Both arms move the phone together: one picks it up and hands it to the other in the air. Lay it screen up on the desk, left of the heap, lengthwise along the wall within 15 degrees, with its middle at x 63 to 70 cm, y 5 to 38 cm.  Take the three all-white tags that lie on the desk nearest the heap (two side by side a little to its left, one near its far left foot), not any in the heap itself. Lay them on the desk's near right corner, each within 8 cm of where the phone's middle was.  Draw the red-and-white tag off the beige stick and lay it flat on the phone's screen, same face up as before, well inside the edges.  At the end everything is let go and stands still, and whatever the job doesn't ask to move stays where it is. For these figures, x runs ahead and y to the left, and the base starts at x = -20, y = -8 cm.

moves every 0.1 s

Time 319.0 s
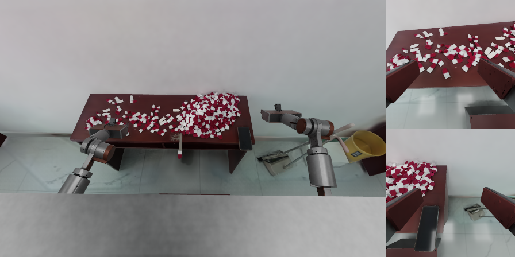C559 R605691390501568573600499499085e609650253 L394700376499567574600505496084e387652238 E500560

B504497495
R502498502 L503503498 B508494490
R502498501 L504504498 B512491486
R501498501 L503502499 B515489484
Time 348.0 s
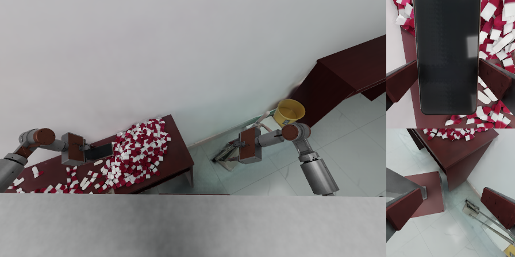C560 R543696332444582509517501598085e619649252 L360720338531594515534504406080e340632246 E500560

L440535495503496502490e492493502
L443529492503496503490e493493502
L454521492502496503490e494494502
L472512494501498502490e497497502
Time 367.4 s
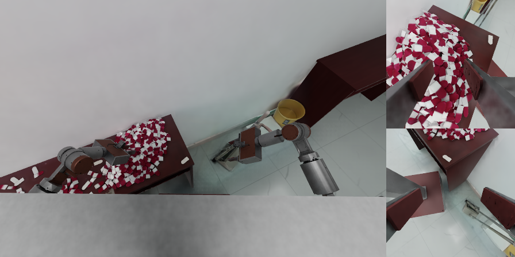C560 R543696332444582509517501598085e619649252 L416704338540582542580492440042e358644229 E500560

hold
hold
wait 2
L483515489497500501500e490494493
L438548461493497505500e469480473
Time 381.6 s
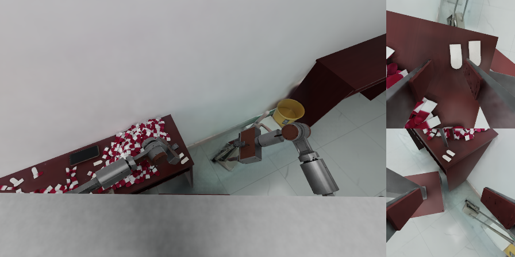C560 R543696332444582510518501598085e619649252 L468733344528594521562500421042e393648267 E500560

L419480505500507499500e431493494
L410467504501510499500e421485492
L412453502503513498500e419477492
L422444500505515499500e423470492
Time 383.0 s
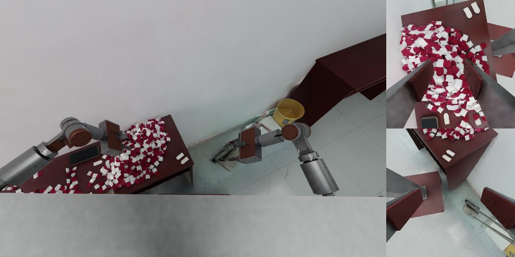C560 R543696332444582510517501598085e619649252 L414701344537591518530507405042e342631261 E500560

L457534500497498502500e496500489
L439544498496497502500e495499486
L426549493496496502500e495499483
L420548486496494501500e495499481
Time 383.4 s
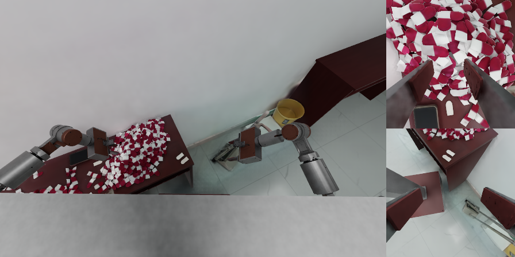C560 R543696332444582510517501598085e619649252 L386720343533593515534503406042e340631255 E500560

L422544480497493500500e495499481
L430537477498493501500e496499484
L444527479499494501500e497499488
L466516486499497500500e498499493
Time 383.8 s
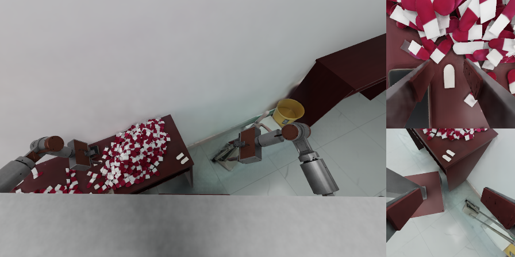C560 R543696332444582509517501598085e619649252 L358734335531594515542501409042e338631248 E500560

L488506495e499499499
L499501499
hold
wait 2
L499505500e502501501
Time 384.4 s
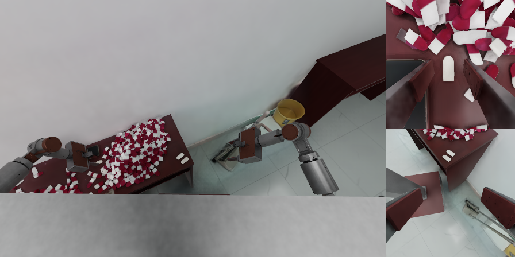C560 R543696332444582510517501598085e619649252 L356736334531594515543501409042e339631248 E500560

L498514500e506504504
L499515500e506504505
L501506500e503502502
hold
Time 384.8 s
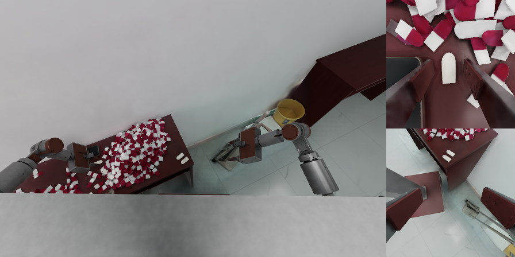C560 R543696332444582510517501598085e619649252 L355740334531594515543501410042e340632250 E500560

hold
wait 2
L500500500500499500495
L500501501500499500495
L500501501500500500495
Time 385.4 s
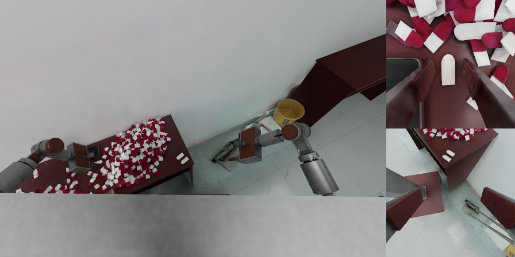C560 R543696332444582510517501598085e619649252 L356740334531594515543500410038e340632250 E500560

L500502500500500500495
L500502500
L500502500
L500502500
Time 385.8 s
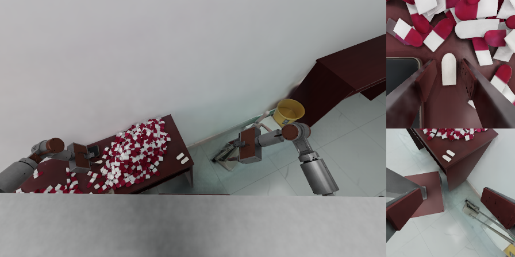C560 R543696332444582510517501598085e619649252 L355741334531594515543501410034e341632250 E500560

hold
L500501501
L500502501
hold
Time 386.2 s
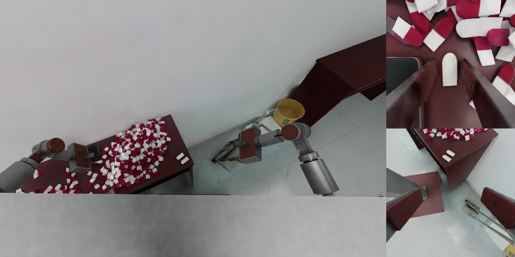C560 R543696332444582510517501598085e619649252 L355741334531594515543501410034e341632250 E500560

L500501500
L500501500
hold
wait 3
L500501500
